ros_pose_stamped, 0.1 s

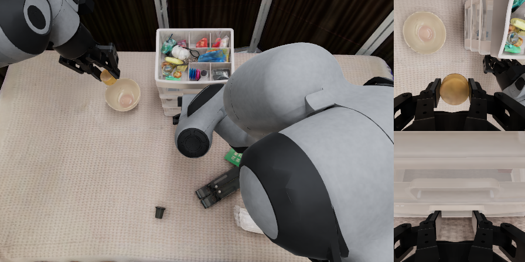R 515 -50 26, 57 -3 -82, -5 -100 0, 40. L 523 160 279, -1 -26 -97, -6 -96 26, 35. Camera 140 -47 839, 37 -1 -93, -5 -100 -1
right_pose: {position: {x: 0.5150, y: -0.0498, z: 0.0265}, orientation: {x: 0.954, y: -0.026, z: 0.300, w: 0.006}}
right_gripper: {position: 0.0403}
left_pose: {position: {x: 0.5227, y: 0.1605, z: 0.2792}, orientation: {x: 0.991, y: -0.030, z: -0.003, w: 0.131}}
left_gripper: {position: 0.0351}

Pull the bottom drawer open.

right_pose: {position: {x: 0.5131, y: -0.0507, z: 0.0266}, orientation: {x: 0.954, y: -0.026, z: 0.299, w: 0.009}}
right_gripper: {position: 0.0404}
left_pose: {position: {x: 0.5227, y: 0.1605, z: 0.2790}, orientation: {x: 0.991, y: -0.029, z: -0.003, w: 0.131}}
left_gripper: {position: 0.0000}
